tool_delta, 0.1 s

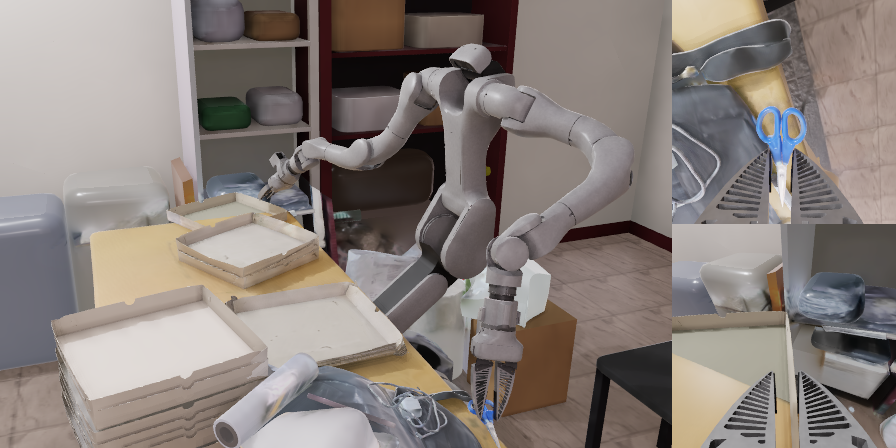R -288 850 2652, -54 64 55, 73 3 68, 29. L 318 865 1224, -11 94 -33, 99 13 3, 27. Camera 919, 0 34 94, 100 0 0

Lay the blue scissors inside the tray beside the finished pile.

R525491452503501499540 L503488460504503501473
